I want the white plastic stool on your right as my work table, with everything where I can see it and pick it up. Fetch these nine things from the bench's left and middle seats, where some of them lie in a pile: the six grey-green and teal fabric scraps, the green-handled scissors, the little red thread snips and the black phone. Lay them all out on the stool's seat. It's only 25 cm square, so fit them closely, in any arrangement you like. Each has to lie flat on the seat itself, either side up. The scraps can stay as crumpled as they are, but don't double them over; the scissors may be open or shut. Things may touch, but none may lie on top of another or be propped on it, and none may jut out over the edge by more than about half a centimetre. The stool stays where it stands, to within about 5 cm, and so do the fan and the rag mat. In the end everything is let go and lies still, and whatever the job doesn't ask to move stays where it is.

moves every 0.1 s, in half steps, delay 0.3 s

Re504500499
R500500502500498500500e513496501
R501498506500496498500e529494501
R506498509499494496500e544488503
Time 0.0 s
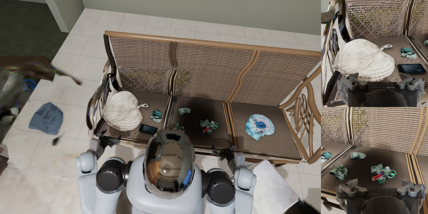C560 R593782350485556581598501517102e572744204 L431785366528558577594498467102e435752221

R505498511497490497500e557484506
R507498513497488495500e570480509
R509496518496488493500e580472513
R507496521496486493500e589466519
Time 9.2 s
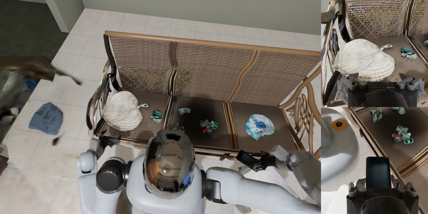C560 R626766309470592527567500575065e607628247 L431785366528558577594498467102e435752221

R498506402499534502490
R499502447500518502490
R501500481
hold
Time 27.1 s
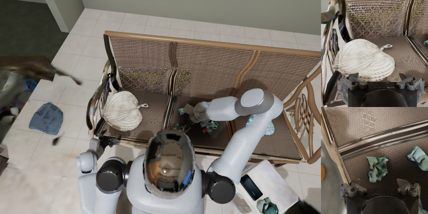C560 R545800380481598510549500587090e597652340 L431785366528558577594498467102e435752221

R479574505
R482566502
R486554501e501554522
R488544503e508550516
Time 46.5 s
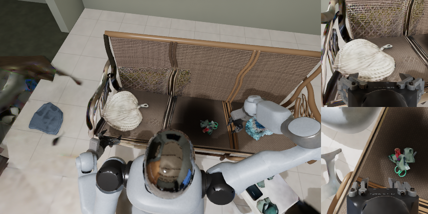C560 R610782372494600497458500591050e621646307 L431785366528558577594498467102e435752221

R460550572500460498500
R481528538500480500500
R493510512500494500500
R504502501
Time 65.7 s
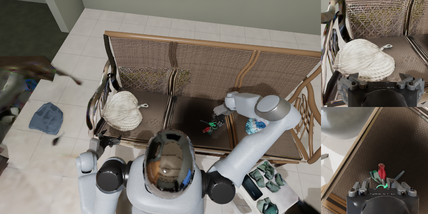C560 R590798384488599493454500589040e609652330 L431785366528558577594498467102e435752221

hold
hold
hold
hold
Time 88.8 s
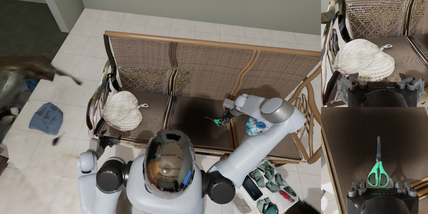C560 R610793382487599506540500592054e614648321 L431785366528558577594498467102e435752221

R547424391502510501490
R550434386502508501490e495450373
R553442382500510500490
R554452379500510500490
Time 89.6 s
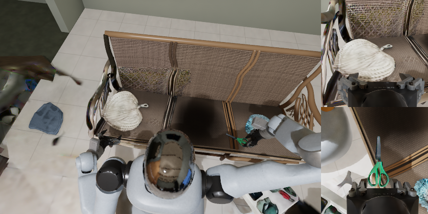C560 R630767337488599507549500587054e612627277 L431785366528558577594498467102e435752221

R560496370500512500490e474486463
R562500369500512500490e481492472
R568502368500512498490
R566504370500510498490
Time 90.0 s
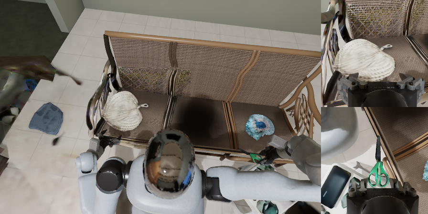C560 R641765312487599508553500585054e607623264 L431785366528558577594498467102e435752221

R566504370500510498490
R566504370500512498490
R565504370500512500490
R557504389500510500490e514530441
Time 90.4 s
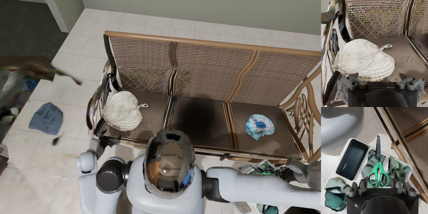C560 R653766286488599508557500582054e606624258 L431785366528558577594498467102e435752221

R549502407500508498490e509530436
R528500456
R511500485
hold
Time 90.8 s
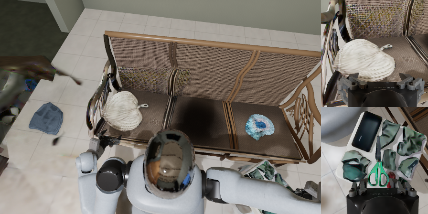C560 R664766263488599508562501579054e609628250 L431785366528558577594498467102e435752221

hold
hold
R499526496
R501552496
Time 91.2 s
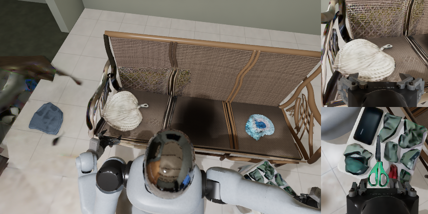C560 R666766262489599509562500578054e610630246 L431785366528558577594498467102e435752221

R498558499
R500550498e521536468
R501536498e512530464
R501528506
R500514502500502500514
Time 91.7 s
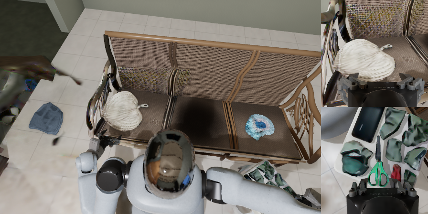C560 R665776261489599508562501578054e613634245 L431785366528558577594498467102e435752221

R502506500500502500510
R502500500500500500507
hold
hold
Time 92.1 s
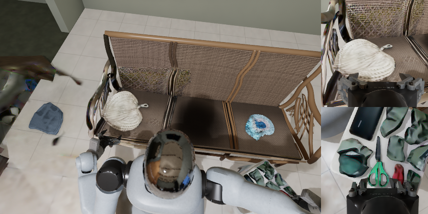C560 R665780261489599509562500578062e615637242 L431785366528558577594498467102e435752221

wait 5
R500470500
R500438500
R491424531500496498500
R472428563500492498500e453464493
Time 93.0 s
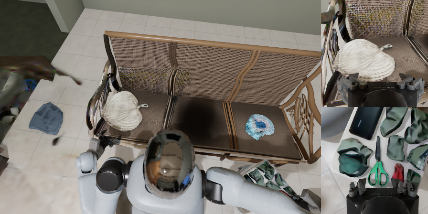C560 R665778261488599509562501578063e613636242 L431785366528558577594498467102e435752221

R452456598502486500509e468474498
R447478616504482499509
R437490621502480501512
R441490618500482500508
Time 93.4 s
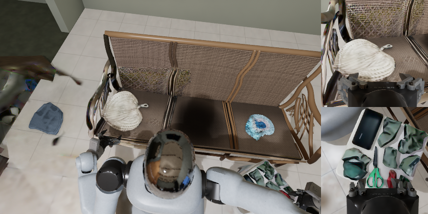C560 R661765271489599508559500581064e608630242 L431785366528558577594498467102e435752221

R442490615500482500510
R439490618500480502507
R438492616500480502510e514490554
R440492616500480500507e516490562
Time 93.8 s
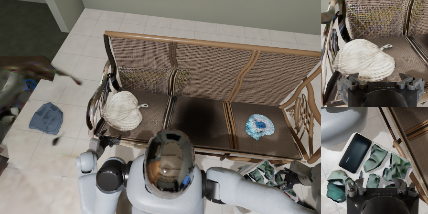C560 R651763294488599507549500587078e607628247 L431785366528558577594498467102e435752221

R441494612498480499510
R438492616500480500507
R438492616500482502510
R442492614500482502507
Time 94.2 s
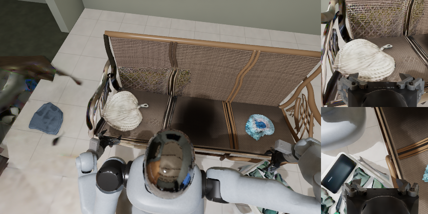C560 R640761318488599505538500593089e611627257 L431785366528558577594498467102e435752221

R454494598500484500508e512502571
R462494580500488500505e504498567
R482498542500492498500
R495500514
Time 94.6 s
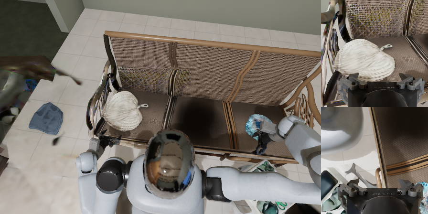C560 R628759339486599504527500596099e615629267 L431785366528558577594498467102e435752221

hold
hold
hold
hold
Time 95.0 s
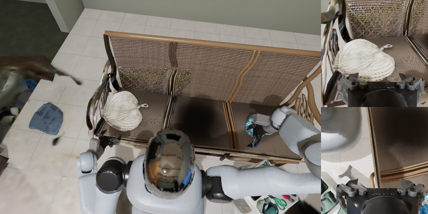C560 R626759344486599503523500597101e615629273 L431785366528558577594498467102e435752221

hold
hold
hold
hold
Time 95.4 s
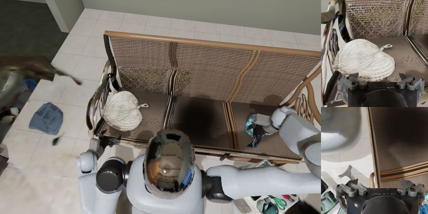C560 R626759345486599503523500597101e615629273 L431785366528558577594498467102e435752221

hold
hold
hold
hold
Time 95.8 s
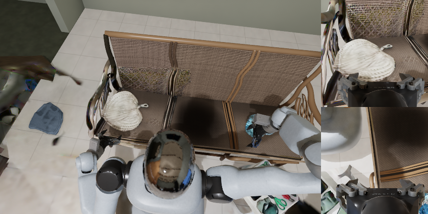C560 R626759345486599503523500597101e615629273 L431785366528558577594498467102e435752221

hold
hold
hold
hold
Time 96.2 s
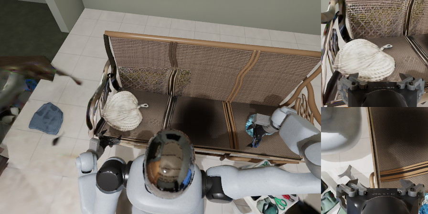C560 R626759345486599503523500597101e615629273 L431785366528558577594498467102e435752221

done
